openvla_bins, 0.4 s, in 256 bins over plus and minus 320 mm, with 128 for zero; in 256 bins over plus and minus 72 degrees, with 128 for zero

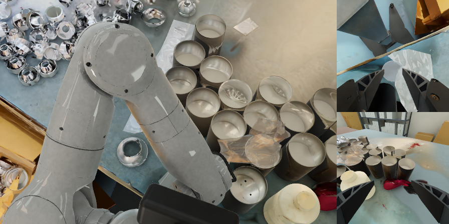R 487 244 708, 0 -48 88, 100 -1 0, 89. L 67 259 888, 0 44 90, -56 -74 36, 53. Camera 989, 0 -44 -90

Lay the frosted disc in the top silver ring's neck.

128 128 128 128 128 128 253 127 113 133 124 113 87 136
